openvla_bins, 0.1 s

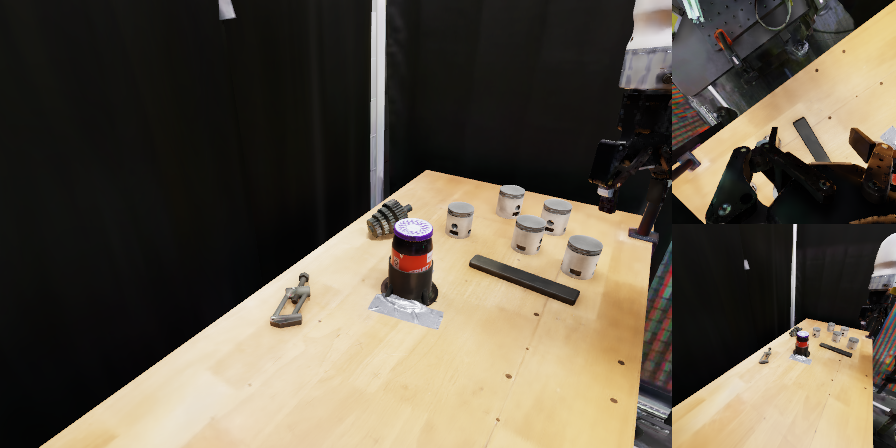R 434 -24 590, 5 92 38, -95 16 -26, 88. Camera 475, -3 -88 -48

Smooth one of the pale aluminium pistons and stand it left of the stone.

131 130 139 129 133 131 255
